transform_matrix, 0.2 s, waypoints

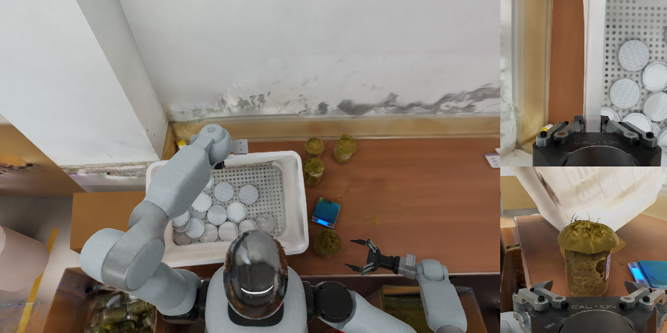R 221 -367 78, 35 87 -34, 93 -37 0, 101. L 466 136 384, 41 8 -91, -90 -11 -42, 17. Camera -104 -5 1273, 52 3 -85, 2 -100 -2
right matrix: 0.129 0.929 0.347 0.221 0.318 -0.370 0.873 -0.367 0.939 -0.002 -0.343 0.078; gripper: 0.101
left matrix: 0.131 -0.903 0.410 0.466 -0.991 -0.106 0.084 0.136 -0.033 -0.417 -0.908 0.384; gripper: 0.017

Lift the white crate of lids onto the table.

right matrix: 0.129 0.928 0.348 0.221 0.319 -0.372 0.872 -0.367 0.939 -0.002 -0.344 0.078
left matrix: 0.120 -0.918 0.378 0.487 -0.992 -0.101 0.068 0.134 -0.024 -0.384 -0.923 0.372; gripper: 0.000
